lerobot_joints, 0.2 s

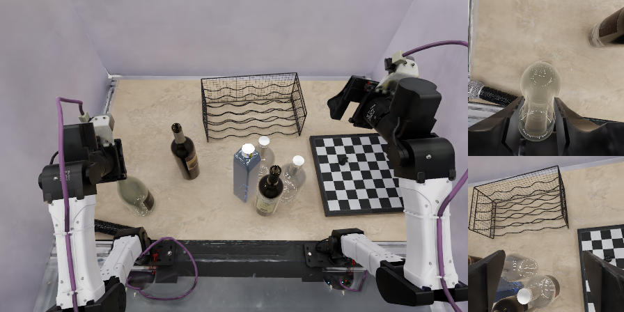R joints 5 60 91 -53 -2 16, 279 -259 410, 91 14 -38, 3 -96 -28, 88. L joints 9 50 74 -76 1 0, 170 330 270, 60 10 -79, 15 -99 -1, 32. Camera -161 16 949, 48 0 -88, 0 -100 0
{"right_j1.pos": 5.1, "right_j2.pos": 59.6, "right_j3.pos": 91.0, "right_j4.pos": -52.7, "right_j5.pos": -1.9, "right_j6.pos": 16.2, "right_grip.pos": 100, "left_j1.pos": 8.9, "left_j2.pos": 49.6, "left_j3.pos": 73.7, "left_j4.pos": -76.0, "left_j5.pos": 0.6, "left_j6.pos": -0.1, "left_grip.pos": 36}

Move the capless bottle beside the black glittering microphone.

{"right_j1.pos": 5.1, "right_j2.pos": 59.6, "right_j3.pos": 91.0, "right_j4.pos": -52.7, "right_j5.pos": -1.9, "right_j6.pos": 16.2, "right_grip.pos": 100, "left_j1.pos": 8.2, "left_j2.pos": 49.6, "left_j3.pos": 74.5, "left_j4.pos": -76.9, "left_j5.pos": 0.8, "left_j6.pos": -0.6, "left_grip.pos": 0}
